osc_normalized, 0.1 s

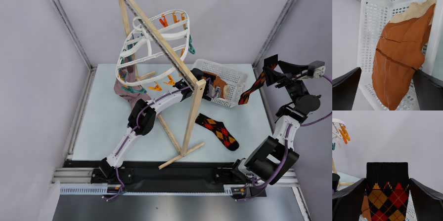R 343 -397 429, 84 40 37, 43 -90 -2, 72. L 477 -207 150, 38 -82 -42, -62 12 -78, 84. Camera -185 19 967, 51 2 -86, 1 -100 -2

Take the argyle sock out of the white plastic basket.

[0.000, 0.000, 0.000, 0.000, 0.000, 0.000, 0.26, -0.102, 0.097, 0.045, -0.005, 0.019, 0.172, -1.00]
